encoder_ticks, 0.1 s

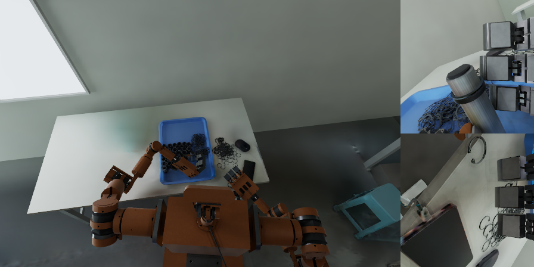R joints 84 -71 -100 -83 -35 -52 30, 360 -173 27, 29 0 -96, -95 8 -29, 52, tips -132 -50 134, -152 -110 132, -129 -138 130, -106 -163 118. L joints -127 -76 -57 54 -86 -90 6, 540 106 66, 98 -18 -11, -15 -97 20, 25, tips -135 63 126, -131 103 123, -96 118 121, -72 142 109. Camera -166 12 1399, 56 4 -83, 6 -100 0
3002,1240,907,1109,1649,1457,2388,52,-132,-50,134,-152,-110,132,-129,-138,130,-106,-163,118,598,1180,1400,2659,1074,1027,2114,25,-135,63,126,-131,103,123,-96,118,121,-72,142,109

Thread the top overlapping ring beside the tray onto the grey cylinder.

3004,1238,909,1119,1651,1447,2381,51,-132,-50,134,-152,-110,132,-129,-138,130,-105,-163,118,598,1180,1400,2659,1074,1027,2114,24,-134,62,126,-131,103,124,-96,118,121,-72,142,109
